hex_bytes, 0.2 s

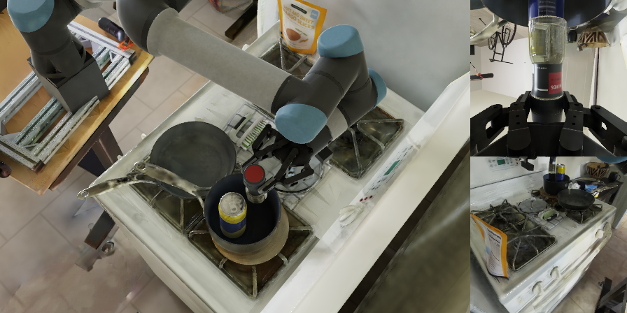R 39 751 341, -78 16 -61, 61 0 -79, 40. Camera 1009, 0 89 45, 100 0 0

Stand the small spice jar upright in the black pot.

91C7FD833800800800FEA
